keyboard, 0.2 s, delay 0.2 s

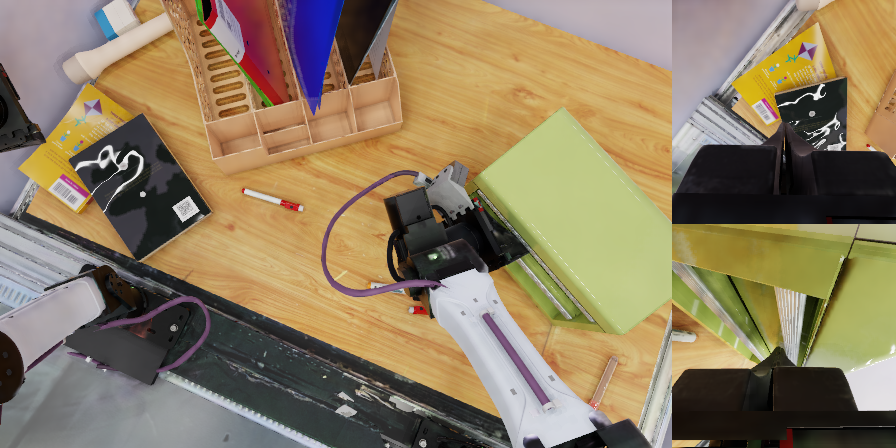R 275 634 74, 83 41 38, 36 -91 19, 0. L -436 596 231, -15 90 40, 93 0 36, 0. Camera 749, 0 99 16, 100 0 0

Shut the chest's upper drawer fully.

R> a22 f3 s2 k5 q2 j3 z15
